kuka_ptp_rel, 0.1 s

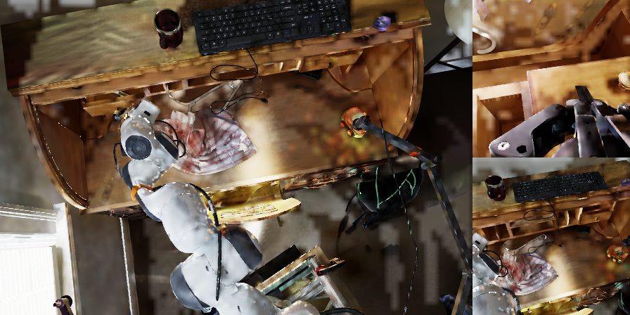R joints 9 40 -10 -90 -11 171 37, 857 21 205, 67 -8 -74, 32 93 19, 1. Camera 291 -42 1385, 19 -12 -98, -54 -84 0

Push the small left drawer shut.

PTP_REL {A1 -0.32, A2 0.39, A3 0.33, A4 0.76, A5 0.16, A6 -0.48, A7 -0.29}
GRIP(0.4)
